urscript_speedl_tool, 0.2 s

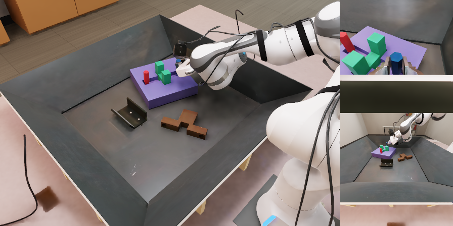R 43 698 974, -70 51 50, 57 -1 82, 22. Camera 803, 0 72 70, 100 0 0

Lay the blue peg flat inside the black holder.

speedl(in_tool([0.116, -0.002, -0.069, 0.00, 0.00, 0.00]), a=5)
rq_move(254)
